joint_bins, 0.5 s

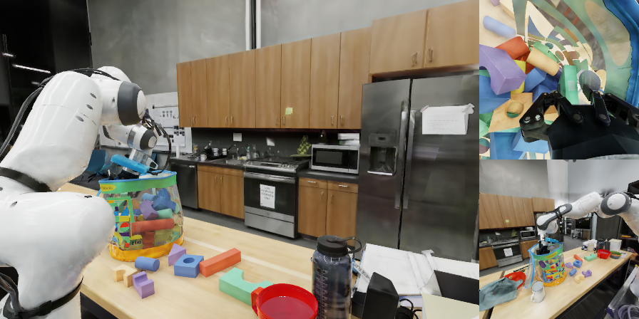R joints 28 35 10 -82 20 104 -3, 479 467 191, -41 22 -89, -45 80 41, 58. Camera -173 -478 490, 86 50 -14, 50 -87 -3

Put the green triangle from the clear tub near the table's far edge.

129 129 127 123 126 136 129 166
